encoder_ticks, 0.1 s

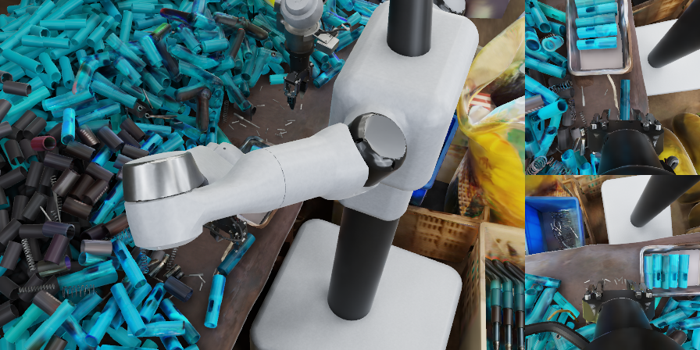R joints -115 -29 59 131 -18 17 -55, 274 -237 123, 0 0 -100, 12 99 0, 49. L joints 123 38 -56 -132 -44 41 17, 262 206 74, 4 -6 -100, -99 13 -5, 51. Camera -105 830 1217, 26 -57 -78, -91 -41 0
735,1715,2725,3537,1844,2242,1419,49,3449,2475,1410,541,1545,2513,2246,51

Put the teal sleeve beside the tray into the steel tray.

730,1721,2735,3538,1843,2244,1410,50,3484,2590,1415,563,1459,2512,2188,50
